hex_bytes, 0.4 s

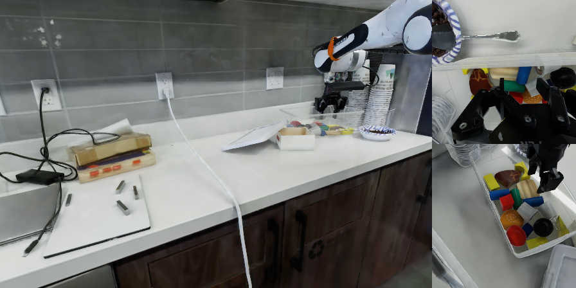R 517 243 1057, 0 99 11, -100 1 -7, 62. Camera 329, -1 32 95, 100 4 0

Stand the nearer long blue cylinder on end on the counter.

7408797F283877E8878E6
